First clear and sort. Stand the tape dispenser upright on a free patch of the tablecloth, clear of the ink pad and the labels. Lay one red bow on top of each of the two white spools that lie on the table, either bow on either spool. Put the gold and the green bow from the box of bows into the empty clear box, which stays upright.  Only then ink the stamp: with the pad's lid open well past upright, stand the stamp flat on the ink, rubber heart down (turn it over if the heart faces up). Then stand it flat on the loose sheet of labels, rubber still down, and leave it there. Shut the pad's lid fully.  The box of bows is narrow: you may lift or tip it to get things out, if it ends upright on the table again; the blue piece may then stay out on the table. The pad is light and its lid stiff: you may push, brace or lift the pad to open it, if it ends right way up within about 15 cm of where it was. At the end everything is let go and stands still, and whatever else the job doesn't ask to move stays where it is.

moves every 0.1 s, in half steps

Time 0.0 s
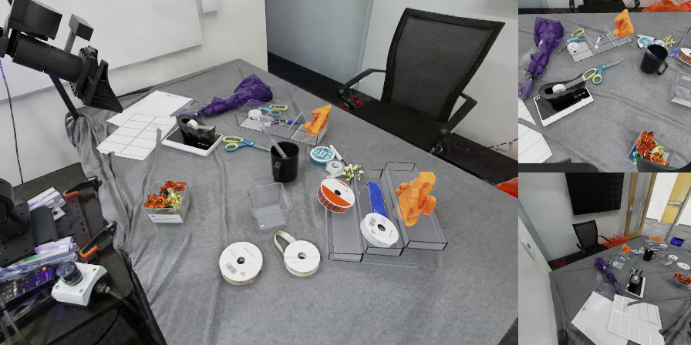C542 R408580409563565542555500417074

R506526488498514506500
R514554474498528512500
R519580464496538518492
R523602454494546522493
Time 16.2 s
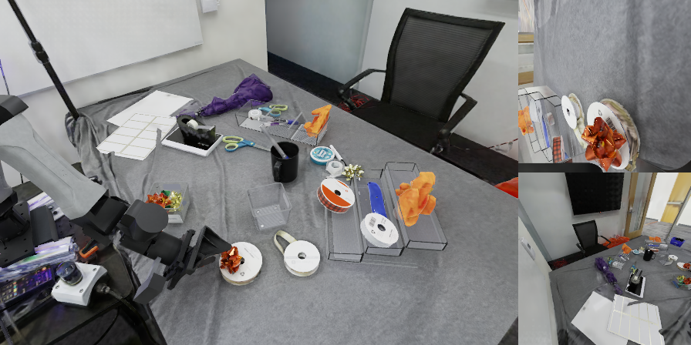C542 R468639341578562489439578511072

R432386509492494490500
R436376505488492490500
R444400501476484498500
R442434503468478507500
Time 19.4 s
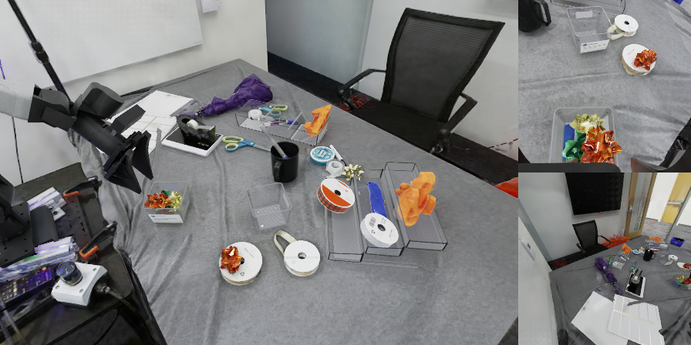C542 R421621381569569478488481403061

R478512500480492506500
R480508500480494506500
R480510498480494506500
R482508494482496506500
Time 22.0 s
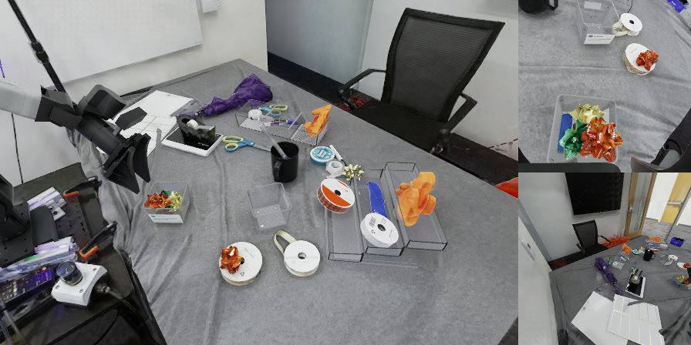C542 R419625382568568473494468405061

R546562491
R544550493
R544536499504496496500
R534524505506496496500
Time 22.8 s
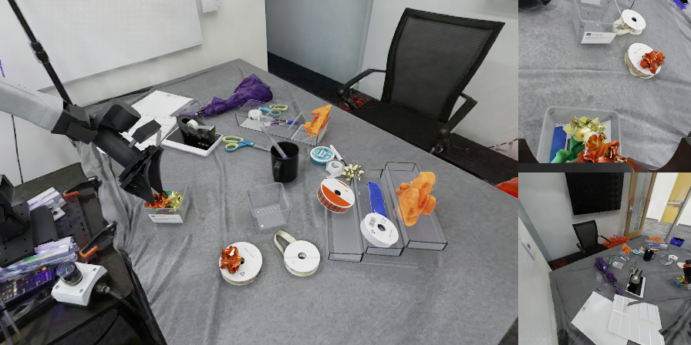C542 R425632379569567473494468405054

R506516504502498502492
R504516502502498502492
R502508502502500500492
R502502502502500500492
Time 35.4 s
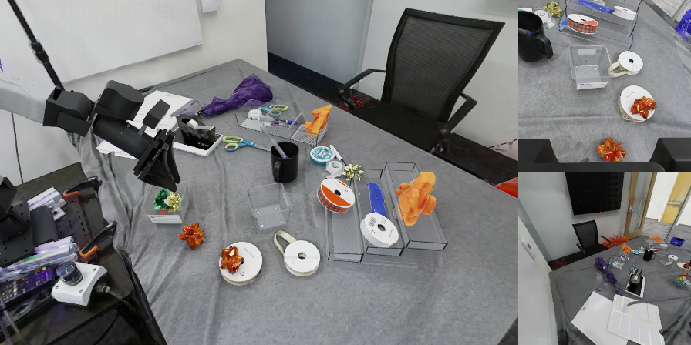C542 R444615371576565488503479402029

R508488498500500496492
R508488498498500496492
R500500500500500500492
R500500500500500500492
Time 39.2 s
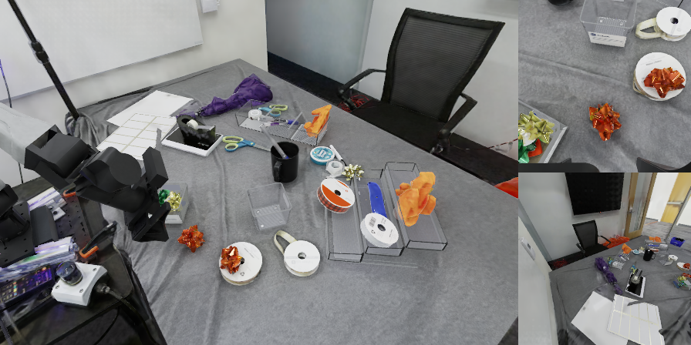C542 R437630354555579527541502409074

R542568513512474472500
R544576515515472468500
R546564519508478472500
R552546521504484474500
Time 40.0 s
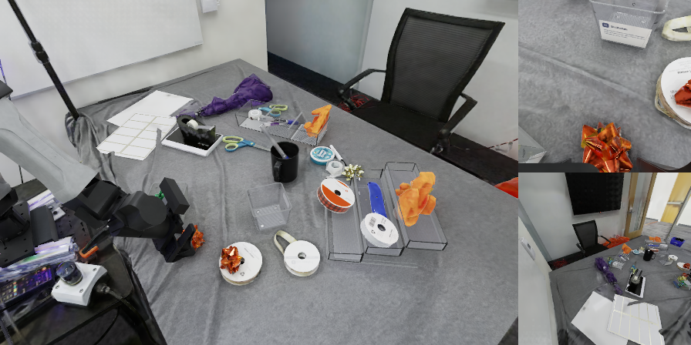C542 R445651358558571540553505415074

R538504513498500488500
R500500500500500500500
R500500500
R494500498
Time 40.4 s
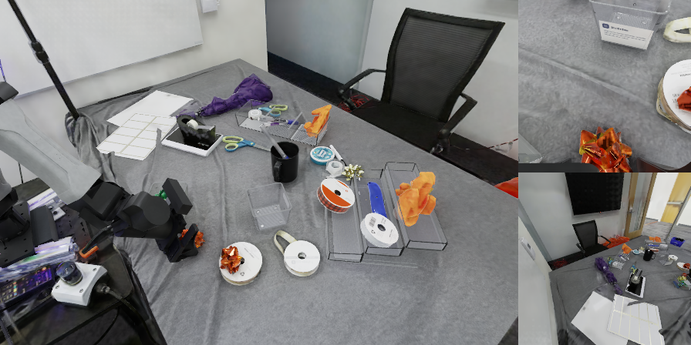C542 R446652358559570540553505415074

R494500504
R494500502
R500494506500500496500
R504490508498500490500
R510490510498500490500
R516492512498500492500
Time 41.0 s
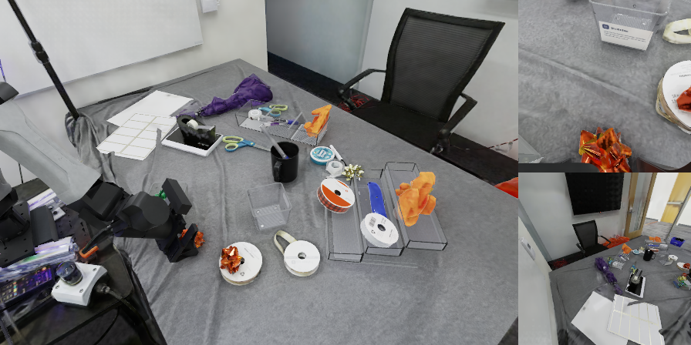C542 R446652358559570540553504415074

R520492510498502492500
R518494510498502494500
R516494506498502494500
R514494500498502494500
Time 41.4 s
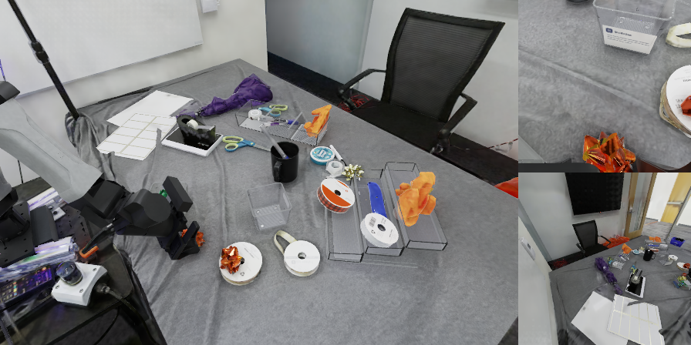C542 R446651359559569541554504416074

R514496498498502494500
R514496498498502494500
R514496500498502494500
R512496498
R508498498
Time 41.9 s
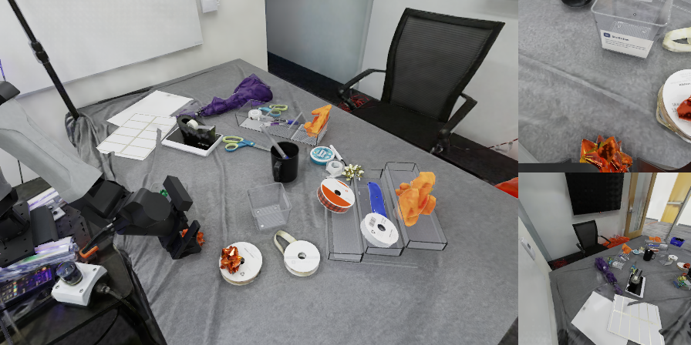C542 R448651359561568541553502415074

R504500500
hold
hold
hold
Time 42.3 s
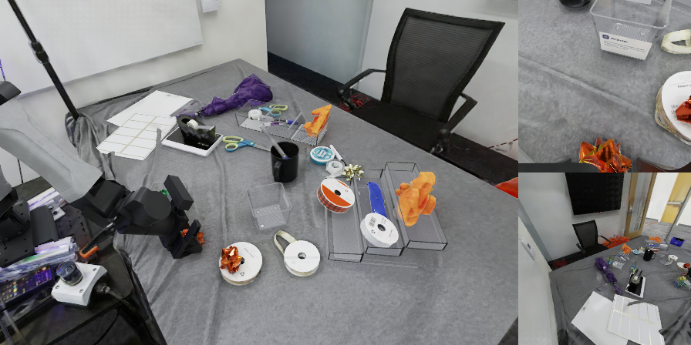C542 R448651359562568540553502415074

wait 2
R498502500
R498504500498502502500
R498504500498502502495
R498504500500502502495
R498504500500500500493
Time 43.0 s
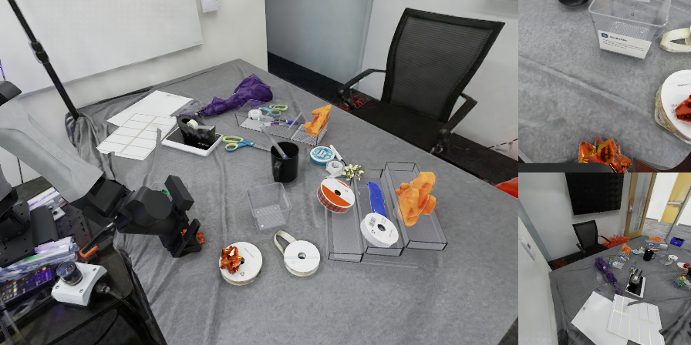C542 R448651359562568539552501415067

R498502500500500500493
R500502500500500500493
R500500500500500500493
R498500500500500500493
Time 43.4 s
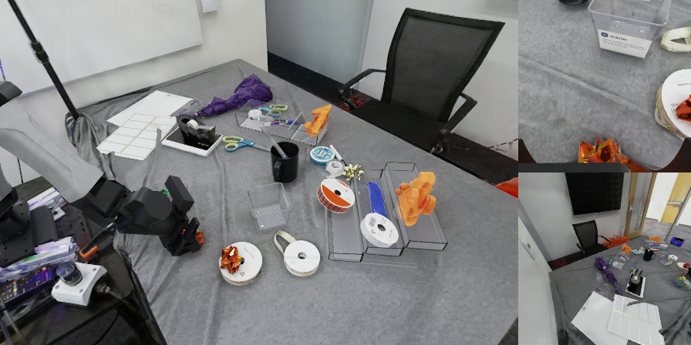C542 R448651359562568539552501415050

R498500500500500500493
R498500500500500500493
R498500500500500500493
R498502500500500500493
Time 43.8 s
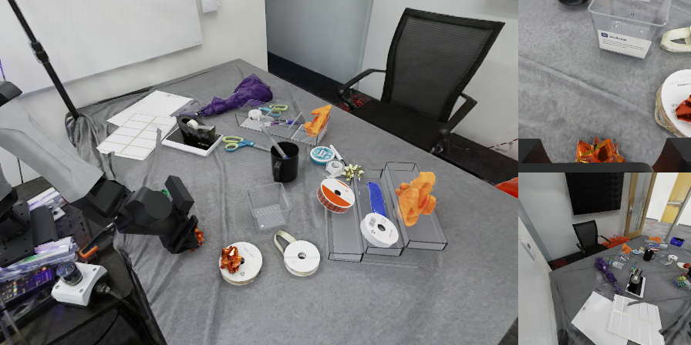C542 R448651359562568539552501415039

R498500500500500500493
R498502500500500500493
R498502500500500500493
R498502500500500500495
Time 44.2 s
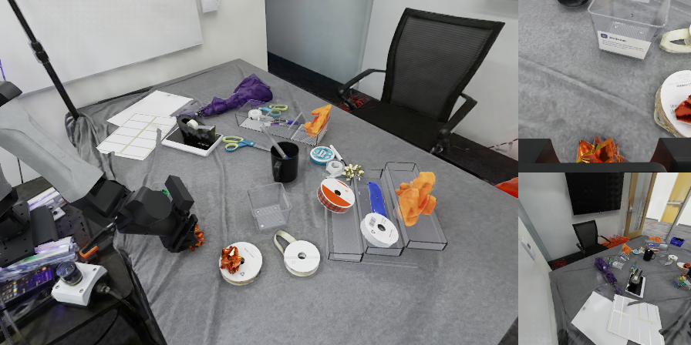C542 R449651359562568539552501415033

R496502500500500502493
R496502502500500502507
R496502502
R496476500
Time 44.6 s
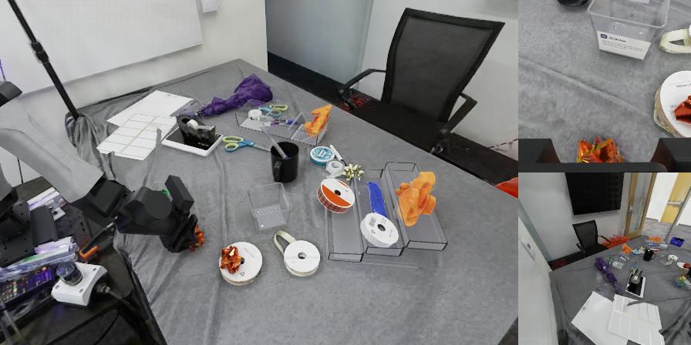C542 R449651359562568539552501415032

R496450500
R496416500
R504380500
R526364494500506494500
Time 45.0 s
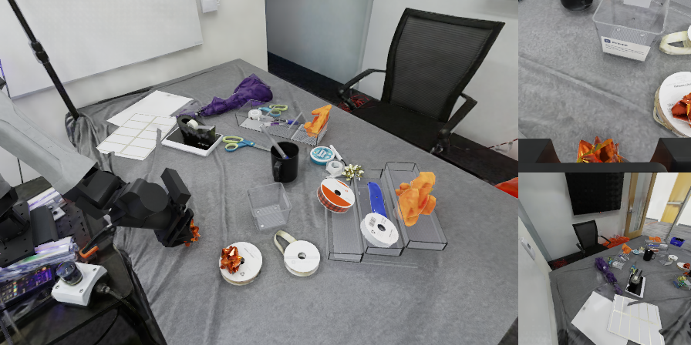C542 R447643359561569539552502415033

R540366491500514494500
R544402489500526498500
R538436489500532504500
R532460491502532508500
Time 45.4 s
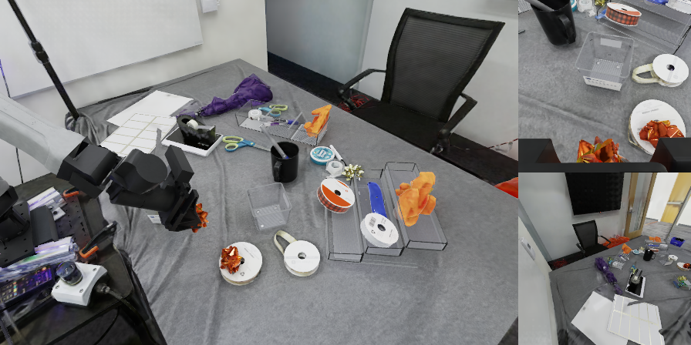C542 R456629358567567532543500410033

R520472492502524506500
R522476488502522504500
R518486490502520506500
R522488492500520506500
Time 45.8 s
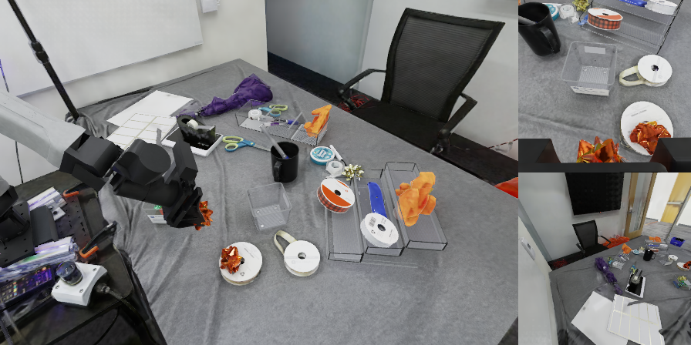C542 R459626356570568524533500406033

R522486494500516504500
R520488494500514502500
R518490494502514504500
R518490494502514504500
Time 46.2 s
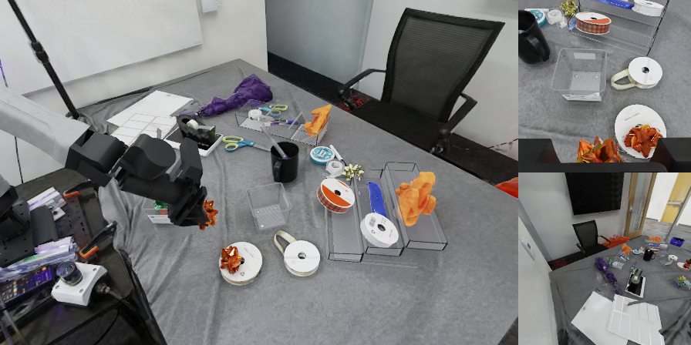C542 R462625355571568519526500403033

R518490496502512504500
R512490498500508502500
R506492500
R502494500
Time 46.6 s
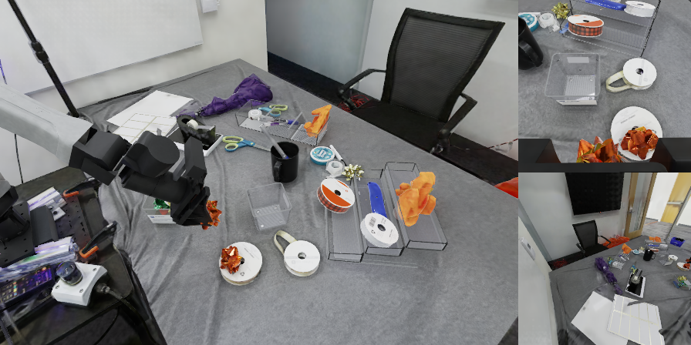C542 R464624354572568516522500402033

R502496502
R502496502
R502494504
R502494502
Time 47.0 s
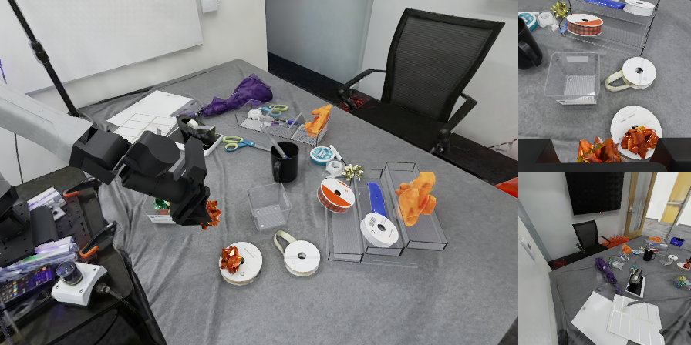C542 R464624354571568516522500402033

R504496502
hold
hold
R498504500
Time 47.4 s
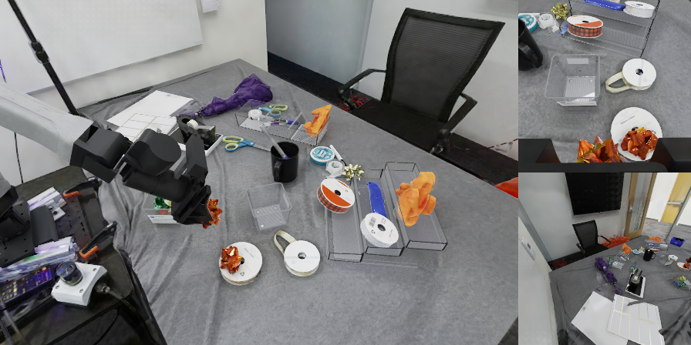C542 R464624355571569516522500402032

hold
hold
hold
R530502493502502496500
R558508487502506494500
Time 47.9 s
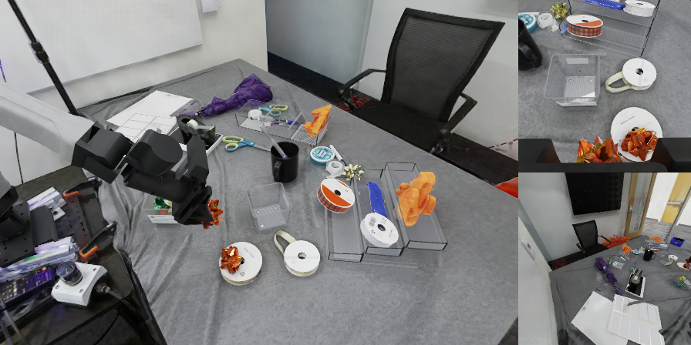C542 R466624354571569516521501402032

R582510479502508490500
R560508485500506492500
R562502481500508490500
R572496479500508486500
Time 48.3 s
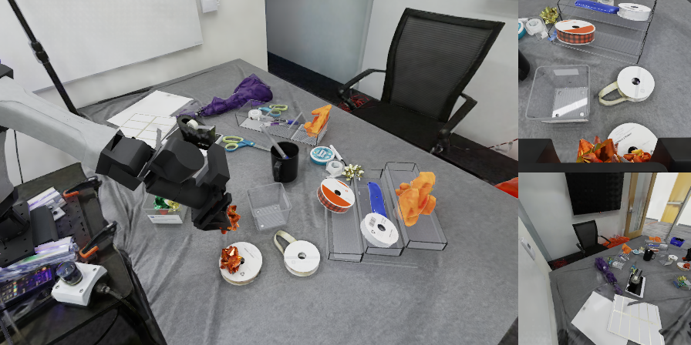C542 R476628353572568515519501402032

R594496474500510484500
R599502472500510484500
R595506470500510484500
R591508468500510486500
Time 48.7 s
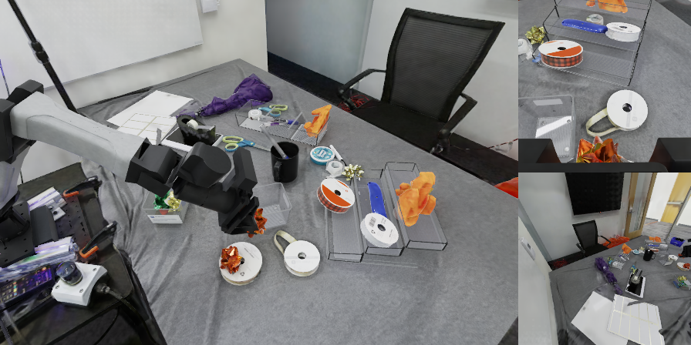C542 R491629351577563512516500401032

R562502473500508488500
R563502471502510488500
R565504467502510490500
R585508463502512488500
